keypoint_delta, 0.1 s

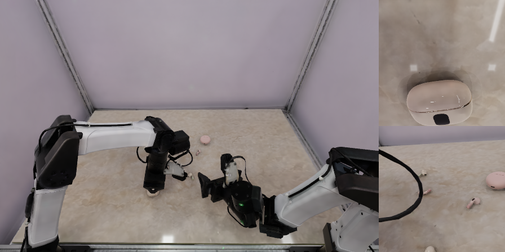R 69 553 378, -45 19 87, 89 21 41, 89. L -140 609 382, -23 97 -1, 4 0 -100, 68. Camera 674, -1 67 75, 100 2 0

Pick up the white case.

R509498492502515499504476505 L502503502498498500486498490
